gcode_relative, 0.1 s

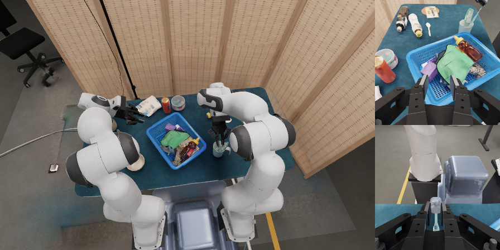R 331 -182 225, -79 -1 -61, -3 100 2, 15. L 503 259 280, 4 -76 -65, -100 -5 0, 35. Camera -166 21 1248, 53 -2 -85, -8 -100 -2

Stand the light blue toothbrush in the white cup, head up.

T1 G91 G1 X0.4 Y-0.1 Z-3.0 A0.0 B0.0 C0.0 S0.3
T2 G91 G1 X0.0 Y0.0 Z0.0 A0.0 B0.0 C0.0 S35.3
